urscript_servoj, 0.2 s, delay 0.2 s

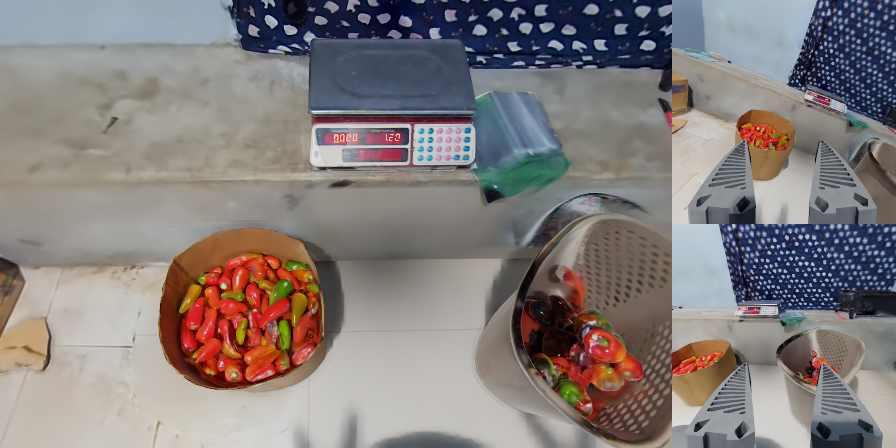R joints -128 3 8 -164 5 -18 6, 332 -251 547, 93 1 -38, 1 -100 -1, 119. L joints 125 -18 -9 -163 -17 24 -13, 336 261 542, 93 0 -36, 12 -94 31, 119. Base. Camera 476 133 1117, 46 -3 -89, -7 -100 0
servoj([-2.2367, 0.0455, 0.1327, -2.8635, 0.0897, -0.3121, 0.0989]) # right
rq_move(2) # right
servoj([2.1773, -0.3117, -0.1599, -2.8532, -0.2975, 0.4151, -0.2350]) # left
rq_move(1) # left
set_base([0.000, 0.000, 0.0000])

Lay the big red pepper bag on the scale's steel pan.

rq_move(2) # left
set_base([0.020, 0.001, 0.0103])
